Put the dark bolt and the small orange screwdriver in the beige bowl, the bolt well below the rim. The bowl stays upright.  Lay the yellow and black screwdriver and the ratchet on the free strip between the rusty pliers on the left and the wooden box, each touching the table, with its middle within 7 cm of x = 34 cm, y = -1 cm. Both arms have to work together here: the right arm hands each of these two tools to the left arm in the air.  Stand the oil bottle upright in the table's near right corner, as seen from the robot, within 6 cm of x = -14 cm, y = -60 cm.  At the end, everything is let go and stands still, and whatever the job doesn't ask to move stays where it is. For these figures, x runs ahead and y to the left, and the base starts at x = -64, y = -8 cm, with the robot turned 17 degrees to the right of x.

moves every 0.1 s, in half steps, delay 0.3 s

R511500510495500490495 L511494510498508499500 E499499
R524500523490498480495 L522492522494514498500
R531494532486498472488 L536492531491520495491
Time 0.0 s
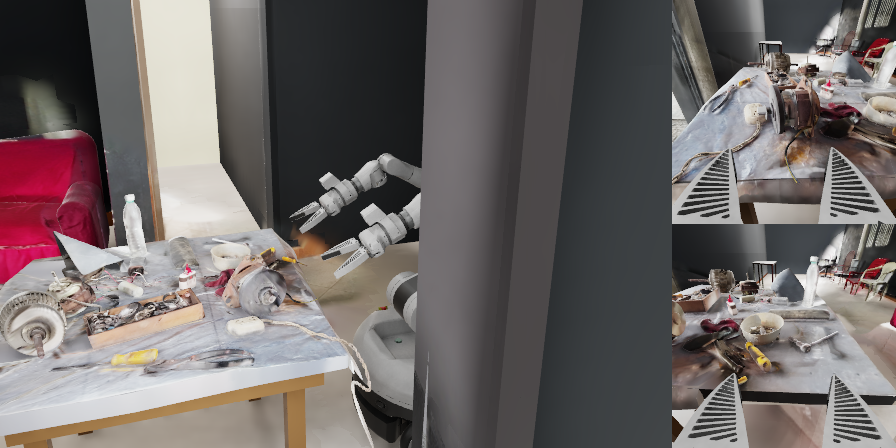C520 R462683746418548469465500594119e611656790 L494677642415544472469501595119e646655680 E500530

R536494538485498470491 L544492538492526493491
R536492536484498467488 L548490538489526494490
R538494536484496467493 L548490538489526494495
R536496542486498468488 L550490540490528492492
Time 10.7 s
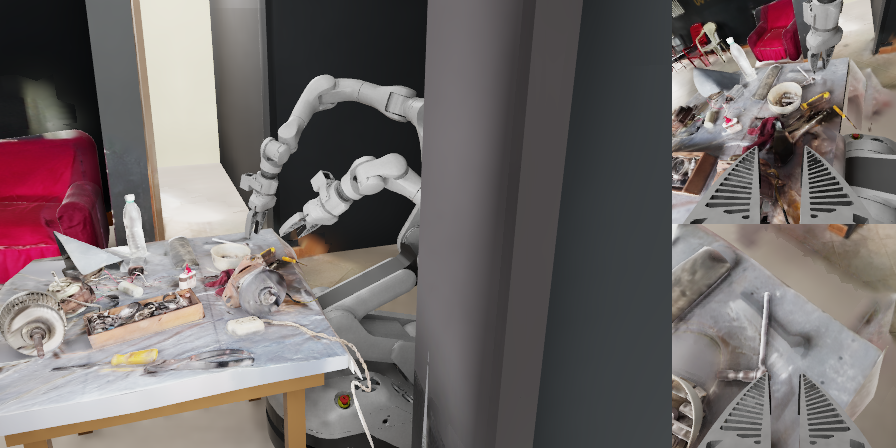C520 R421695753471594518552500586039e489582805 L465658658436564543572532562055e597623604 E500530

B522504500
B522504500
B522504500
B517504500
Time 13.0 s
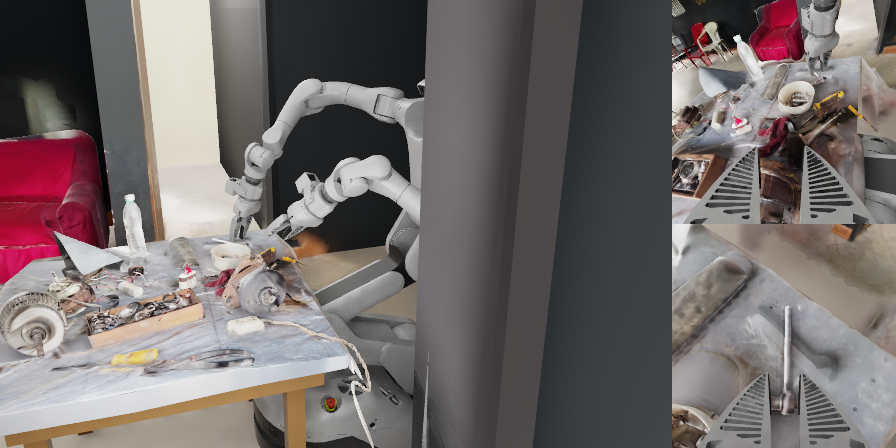C520 R409698749471594518552500585039e478586799 L455658654436564543572532562055e588623600 E500530

R494512500
R494512500
R496510499
R499510497
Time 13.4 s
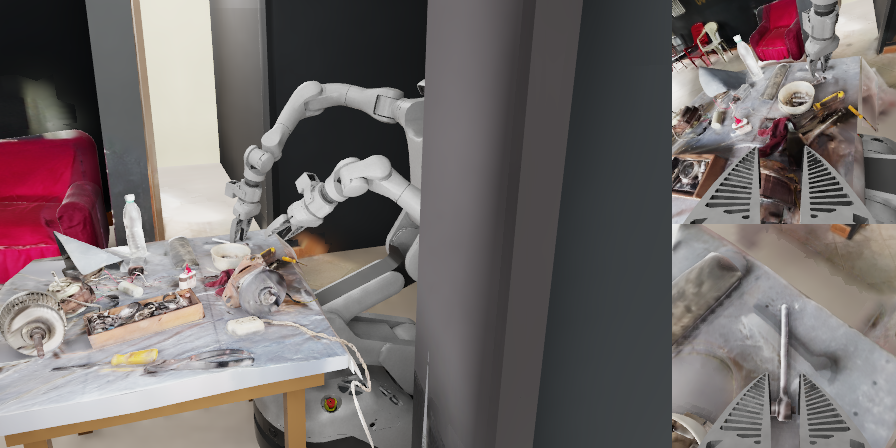C520 R408701750472594519553499585039e478587799 L455658654436564543572532562055e588623600 E500530

R499510497
R499508497
R501506498500500500461
R501504496500500500461e500512500
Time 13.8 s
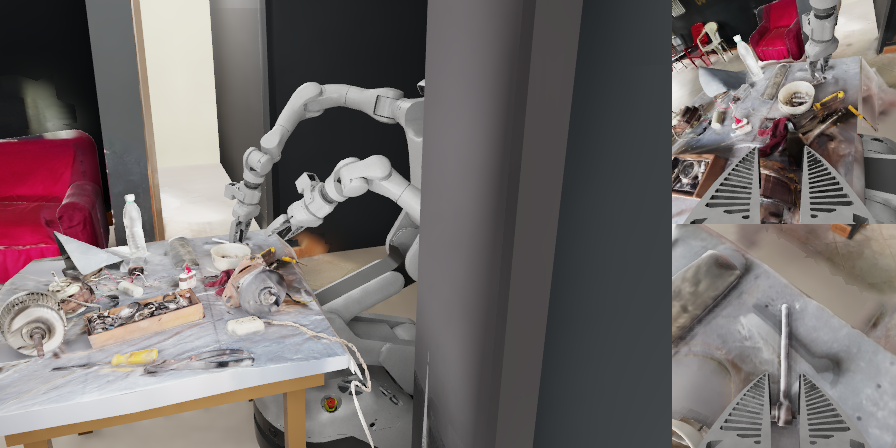C520 R408703751472594519553499585039e478588799 L455658654436564543572532562055e588623600 E500530

R499502496500500500482
R501504503501500498487
R501502504501500498487
R502502501500500500487
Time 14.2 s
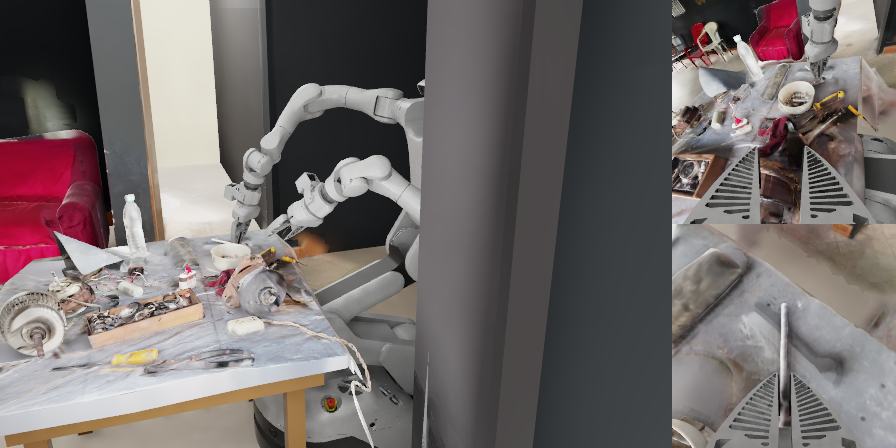C520 R408703750471594518553499585013e478589799 L455658654436564543572532562055e588623600 E500530

hold
R500500500
hold
hold
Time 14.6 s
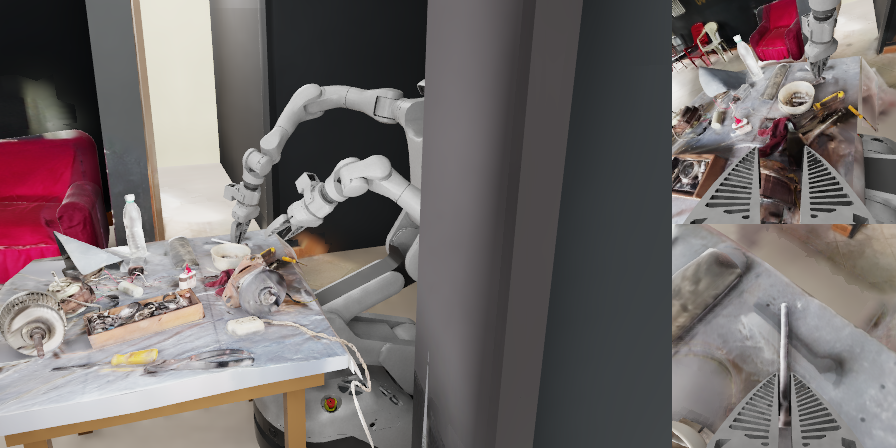C520 R408703750471594518553499585013e478590799 L455658654436564543572532562055e588623600 E500530

hold
R501466504
R499432508
R492426504501484504490
R488434498502468507490
R493444496502460507490
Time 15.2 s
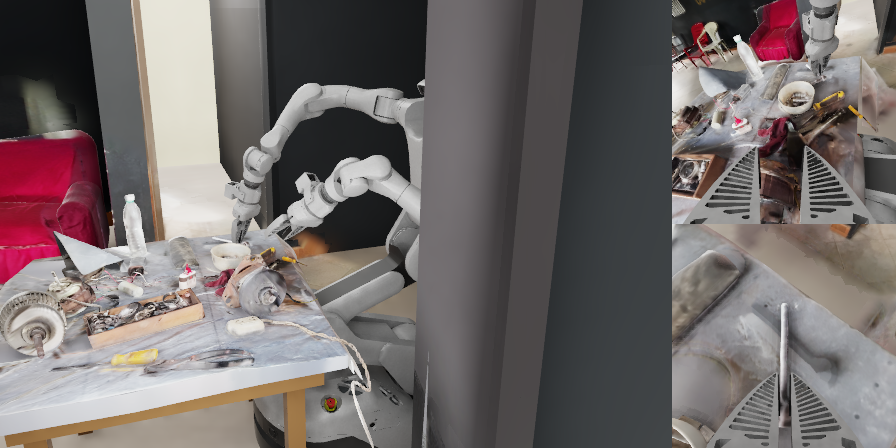C520 R409699752473594519553498585013e479587801 L455658654436564543572532562055e588623600 E500530

R494446494502460507490
R496448492502462505490 Le499488496
R497450490502462505490e521456524 Le500488494
R501456485504460508490e520452522
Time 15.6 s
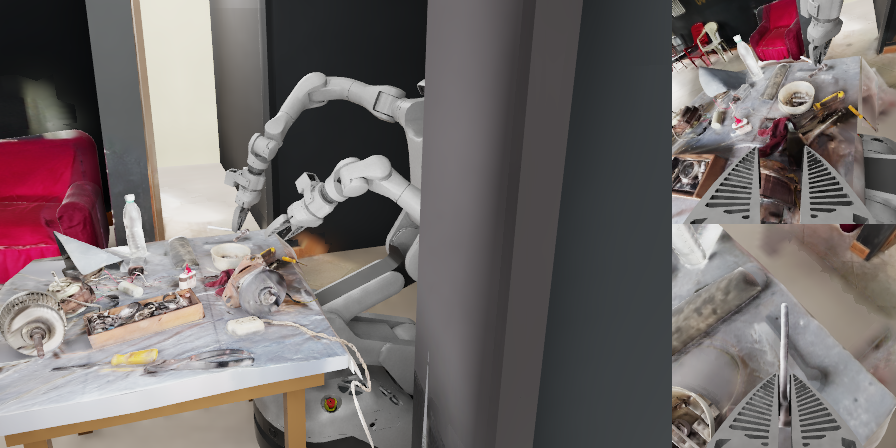C520 R408689752466593514533498594013e482580806 L455658654436564543572532562055e588623600 E500530

R500452477503460510490
R505460472502460507490
R510470472502462505490
R515478467502462505490e514468509
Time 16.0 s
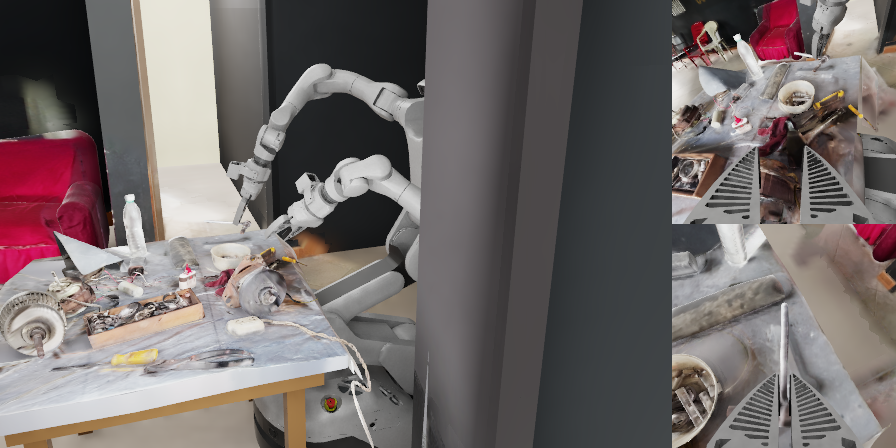C520 R409682751459591507507495600013e486573812 L455658654436564542572532562055e588622599 E500530

R519482464502460505490e513468506
R519478458504460508490
R520484458504460508490
R524490460504460506490
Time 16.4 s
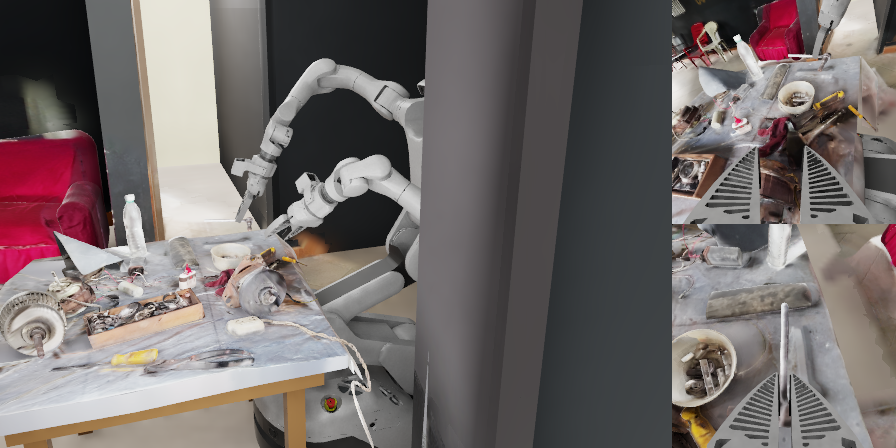C520 R412678746456590497480493598013e489569815 L455658654436564543572532562055e588622599 E500530

R524490460504462506490
R524490460502462505490
R526492460502462505490
R526490462504462506490
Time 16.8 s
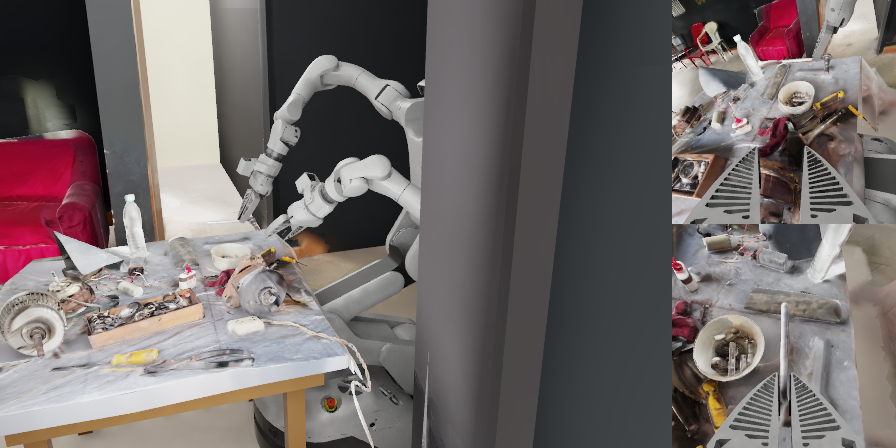C520 R416676738454588488453488588013e491566816 L455658654436564543572532562055e588622599 E500530

R526492462504460506490
R526492462504460506490
R526492462505462504490
R526492462505462504490e500504500
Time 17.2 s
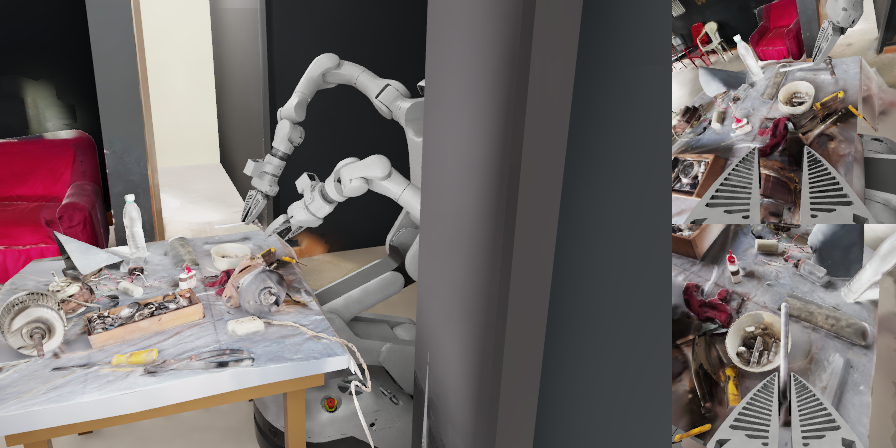C520 R421675730455586477432484571013e492564817 L455658654436564543572532562055e588622599 E500530

R526492462504462506490e499506502
R529496463503462503490
R529496463505462504490
R525492464504462506490 L493502527497512497500
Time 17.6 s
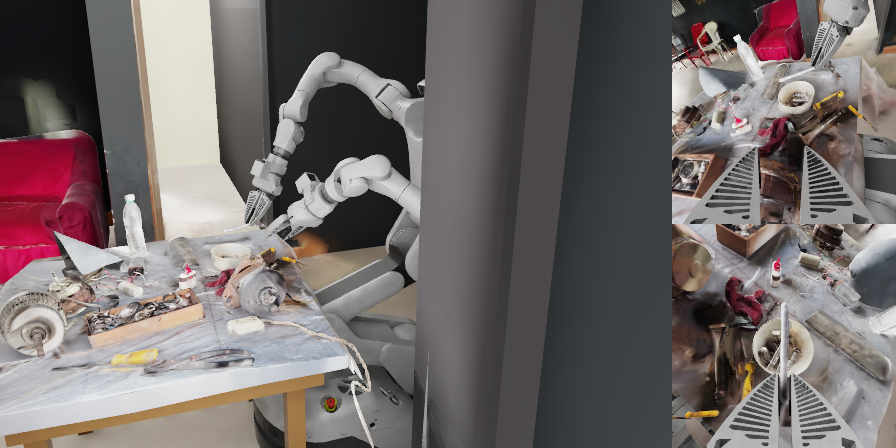C520 R426674722460586468415478549013e492563816 L455658654436564543572532562055e588622599 E500530

R526492460504460506490 L486506554493522496500
R525490458502460505490 L473492567488528498500
R525490458502462505490e492498491 L466490575486532497500
R520490460504462508490 L460482579487534500500e392452499
